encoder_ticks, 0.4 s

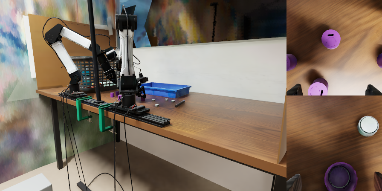R joints 51 93 35 -16 38 65, 250 -105 33, 62 -22 -76, -32 -95 2, 62. L joints -38 63 36 -36 0 -2, 205 96 108, 37 -27 -89, -59 -81 0, 52. Camera -519 -792 242, 74 64 -20, 66 -75 0
2630,3106,2448,1860,2480,2787,62,1618,2765,2460,1640,2044,2021,52

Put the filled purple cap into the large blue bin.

2618,3116,2449,1865,2464,2784,62,1618,2765,2460,1640,2044,2021,52
